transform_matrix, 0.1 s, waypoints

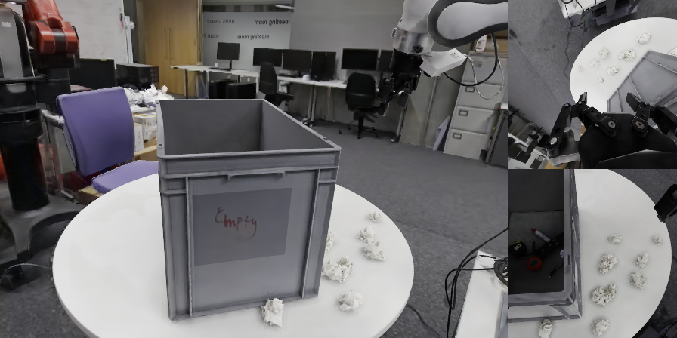R 449 -61 475, 16 -23 -96, 24 95 -19, 87. Camera 185 886 649, 56 -74 -37, -78 -62 5
matrix: -0.957 0.243 0.160 0.449 0.203 0.951 -0.233 -0.061 -0.209 -0.191 -0.959 0.475; gripper: 0.087

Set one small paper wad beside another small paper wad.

matrix: -0.957 0.243 0.160 0.436 0.203 0.951 -0.233 -0.025 -0.209 -0.191 -0.959 0.448
